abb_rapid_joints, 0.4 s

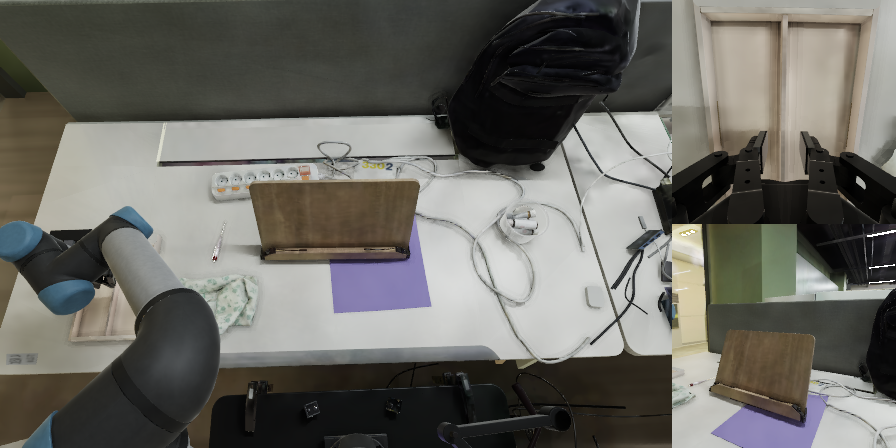R joints -136 -45 75 -120 -90 44, 433 614 82, 0 0 -100, 0 -100 0, 30. Camera 152 40 1021, 41 -2 -91, -4 -100 0
MoveAbsJ [-135.5,-45.2,75.1,-119.8,-90.0,44.4], vmax, fine, tool0;
g_MoveTo 29.8;

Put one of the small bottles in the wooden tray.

MoveAbsJ [-135.5,-58.6,69.7,-101.0,-90.0,44.5], vmax, fine, tool0;
g_MoveTo 29.9;
